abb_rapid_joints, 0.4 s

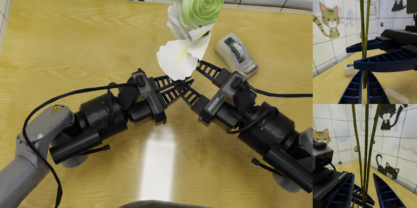R joints -18 -36 38 -83 22 -30 -40, 430 -7 202, 53 85 -1, 85 -53 2, 39. L joints -18 24 -33 -69 -31 -36 39, 427 -21 152, 53 -85 -2, -85 -53 5, 8. Camera 128 7 920, 30 4 -95, 12 -99 0
T_ROB_R: MoveAbsJ [-18.4,-35.6,37.5,-82.6,22.4,-30.4,-39.6], vmax, fine, tool0;
T_ROB_R: g_MoveTo 39.4;
T_ROB_L: MoveAbsJ [-18.2,23.6,-33.3,-69.0,-30.9,-35.8,39.0], vmax, fine, tool0;
T_ROB_L: g_MoveTo 7.7;

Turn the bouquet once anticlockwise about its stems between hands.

T_ROB_R: MoveAbsJ [-14.1,-27.2,33.4,-84.4,22.9,-21.1,-45.2], vmax, fine, tool0;
T_ROB_R: g_MoveTo 34.5;
T_ROB_L: MoveAbsJ [-14.2,17.8,-28.5,-70.9,-30.4,-27.6,43.9], vmax, fine, tool0;
T_ROB_L: g_MoveTo 0.0;
